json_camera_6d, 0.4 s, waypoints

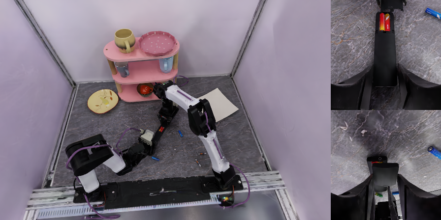R 1 75 1014, 6 64 77, 87 35 -36, 37. L -70 175 976, 47 -49 73, 87 40 -29, 38. Camera 925, -1 -57 -82
{"right": {"position": [0.001, 0.075, 1.014], "rotation": [0.495, -0.687, 0.532, 0.867, 0.347, -0.358], "gripper": 0.037}, "left": {"position": [-0.070, 0.175, 0.976], "rotation": [0.147, -0.775, -0.614, 0.871, 0.396, -0.290], "gripper": 0.038}}

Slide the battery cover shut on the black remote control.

{"right": {"position": [-0.013, 0.089, 1.027], "rotation": [0.520, -0.698, 0.492, 0.854, 0.419, -0.307], "gripper": 0.000}, "left": {"position": [-0.069, 0.177, 0.978], "rotation": [0.168, -0.781, -0.601, 0.865, 0.410, -0.291], "gripper": 0.000}}
